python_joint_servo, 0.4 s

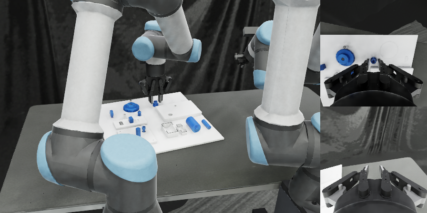R joints -199 -86 143 -197 -86 -4, 520 -266 190, 75 -18 -64, -22 -97 1, 34. L joints -209 -60 101 -131 -90 -37, 599 73 40, 0 0 -100, 14 -99 0, 28. Camera -603 313 661, 86 -19 -47, -21 -98 0
right.servo_j([-3.466, -1.502, 2.493, -3.442, -1.495, -0.071])
right.gripper.move(0.034)
left.servo_j([-3.641, -1.045, 1.757, -2.280, -1.572, -0.649])
left.gripper.move(0.028)

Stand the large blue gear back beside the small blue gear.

left.servo_j([-3.642, -1.075, 1.745, -2.241, -1.571, -0.650])
left.gripper.move(0.046)
